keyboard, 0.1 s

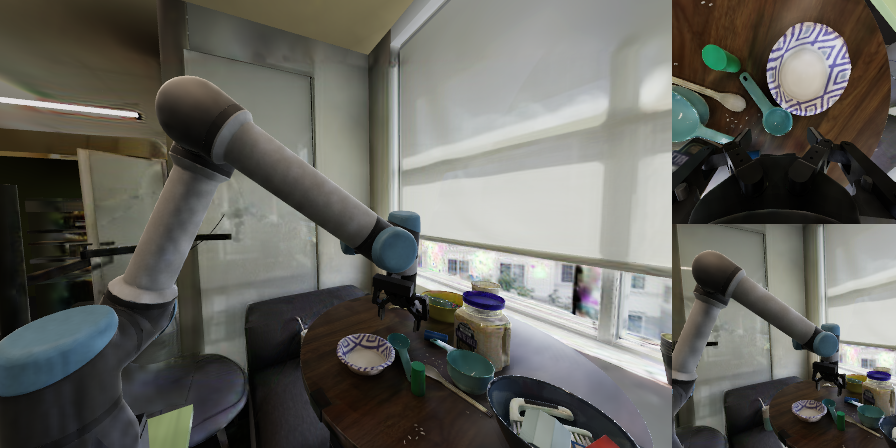R 165 312 592, 0 99 16, -83 -9 54, 85. Camera 401, 0 7 100, 100 1 0

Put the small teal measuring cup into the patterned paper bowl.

> f1 w1
